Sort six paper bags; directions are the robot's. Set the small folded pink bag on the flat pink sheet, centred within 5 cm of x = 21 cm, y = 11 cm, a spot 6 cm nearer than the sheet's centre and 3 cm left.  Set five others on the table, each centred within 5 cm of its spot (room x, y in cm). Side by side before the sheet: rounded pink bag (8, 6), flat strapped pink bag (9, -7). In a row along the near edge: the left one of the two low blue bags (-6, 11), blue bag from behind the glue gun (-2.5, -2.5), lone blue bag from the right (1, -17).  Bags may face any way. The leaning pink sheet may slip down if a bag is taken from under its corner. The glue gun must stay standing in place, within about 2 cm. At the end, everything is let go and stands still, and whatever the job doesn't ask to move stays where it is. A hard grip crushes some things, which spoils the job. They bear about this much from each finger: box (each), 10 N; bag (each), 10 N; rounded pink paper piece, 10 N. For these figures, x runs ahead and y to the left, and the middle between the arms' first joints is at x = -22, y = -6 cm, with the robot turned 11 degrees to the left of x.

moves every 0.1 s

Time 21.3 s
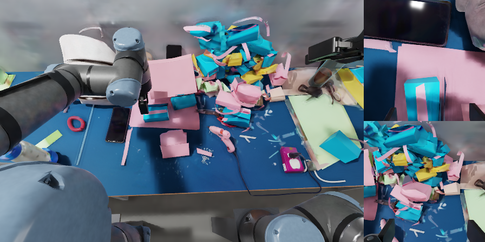C564 R585583329498587549600500505088 L471668348500600501488499599088

L503506499
L501503499
hold
hold
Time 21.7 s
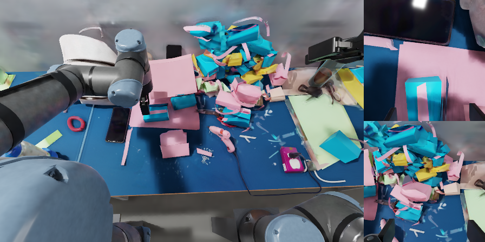C564 R585583329498587549600500505088 L471669348500600500487500599088

hold
L498514500
L495540498
L494553496
L494546496
L495533497
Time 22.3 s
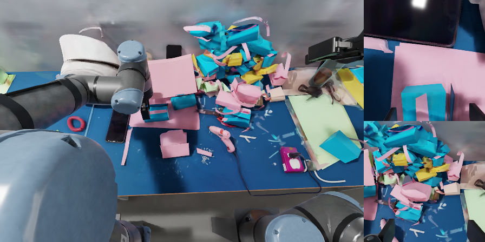C564 R585583329498587549600500505088 L470679348500600500487500599088

L497519498
L498510498
L499505499
L499502499
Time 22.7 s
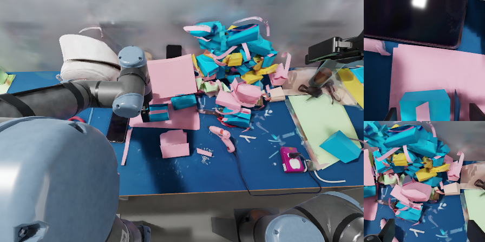C564 R585583329498587549600500505088 L470682347500600500487500599088

hold
hold
hold
hold
L500499500500500500485
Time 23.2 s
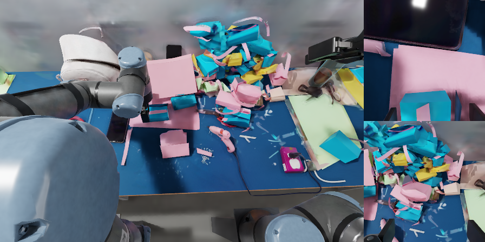C564 R585583329498587549600500505088 L470683347500600500487500599088

L500500500500500500485
L500499500500500500485
hold
hold
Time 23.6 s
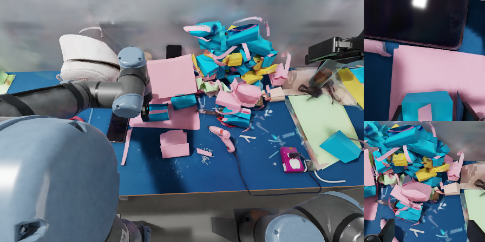C564 R585583329498587549600500505088 L470683347500600500487500599073

hold
L500499497
L499500493
L499500490
L498501488
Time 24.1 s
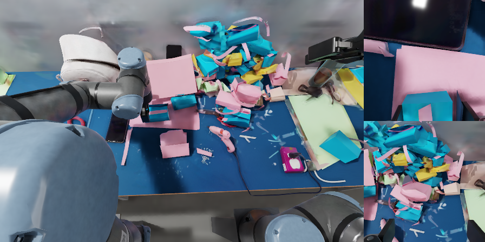C564 R585583329498587549600500505088 L469682346500600500487500599073

L498501488
L498501489
L498501489
L499500490
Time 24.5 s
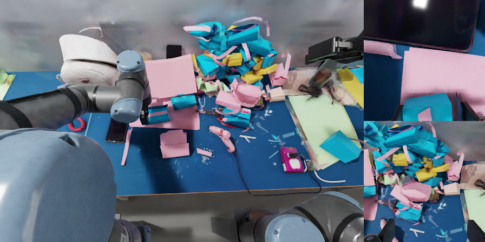C564 R585583329498587549600500505088 L469682343500600500487500599073

L499500491
L499500492
L499501493
L499501493
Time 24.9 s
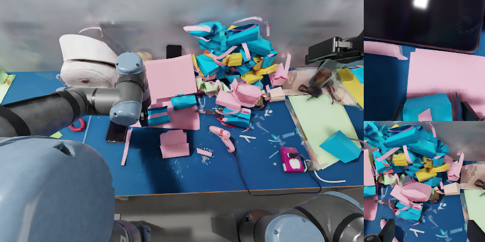C564 R585583329498587549600500505088 L469682341500600500487500599073

L499501494
L499501494
L499501495
L499501495
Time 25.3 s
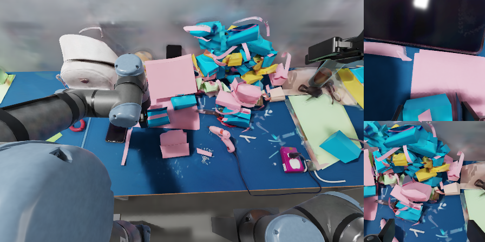C564 R585583329498587549600500505088 L469682340500600500487500599073

L499501496
L499501496
L499501496
L499500495
